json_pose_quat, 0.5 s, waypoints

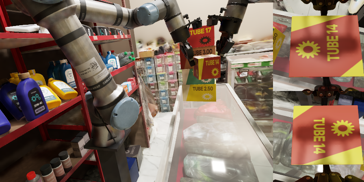R 262 -99 280, -7 31 -95, 97 23 0, 0. L 232 16 278, 8 -31 -95, -97 -24 0, 0. Camera -561 1 405, 89 35 -28, 32 -94 -15
{"right": {"position": [0.262, -0.099, 0.280], "rotation": [0.126, -0.611, -0.775, -0.099], "gripper": 0.000}, "left": {"position": [0.232, 0.016, 0.278], "rotation": [0.099, 0.779, -0.607, 0.126], "gripper": 0.000}}

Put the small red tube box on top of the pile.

{"right": {"position": [0.317, -0.091, 0.427], "rotation": [0.129, -0.618, -0.768, -0.103]}, "left": {"position": [0.299, 0.021, 0.425], "rotation": [0.103, 0.771, -0.615, 0.128]}}
